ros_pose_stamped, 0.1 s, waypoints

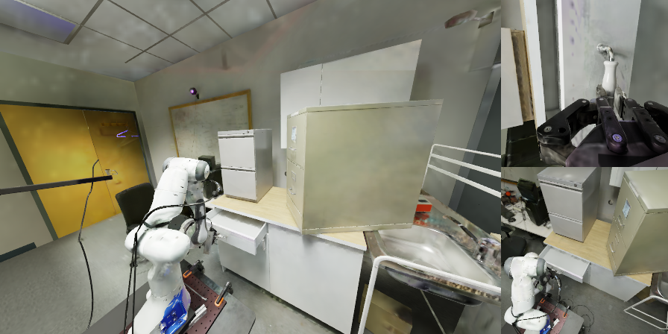R 429 184 -84, 89 1 -45, -45 -3 -89, 12. Camera -168 -561 658, 80 55 -24, 55 -83 -6
pose: {position: {x: 0.4287, y: 0.1841, z: -0.0837}, orientation: {x: -0.613, y: 0.592, z: -0.374, w: 0.367}}
gripper: {position: 0.0119}

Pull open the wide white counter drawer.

pose: {position: {x: 0.4210, y: 0.1857, z: -0.0806}, orientation: {x: -0.616, y: 0.591, z: -0.368, w: 0.370}}
gripper: {position: 0.0000}
